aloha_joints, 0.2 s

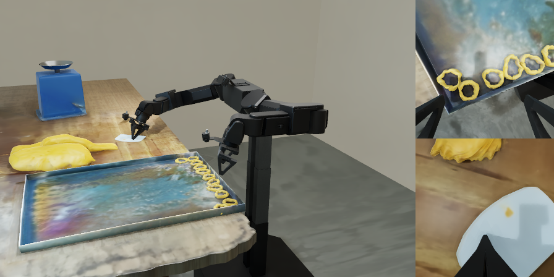R joints -67 40 71 -103 -66 -41 71, 635 -171 16, 47 14 -87, 30 -95 1, 0. L joints 52 -100 -48 88 99 -31 -77, 418 558 133, 29 -11 -95, -38 -93 0, 99. Torso joints 20. Base. Camera 890 1819 730, -29 -89 -34, -95 31 0
[0.913, -1.750, -0.845, 1.540, 1.722, -0.549, -1.349, 0.99, -1.165, 0.695, 1.232, -1.793, -1.159, -0.711, 1.242, 0.00, 0.020, 0.000, 0.000, 0.000]

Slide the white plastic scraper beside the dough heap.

[0.913, -1.750, -0.845, 1.540, 1.722, -0.549, -1.349, 0.99, -1.166, 0.674, 1.249, -1.833, -1.140, -0.741, 1.254, 0.00, 0.020, 0.000, 0.000, 0.000]
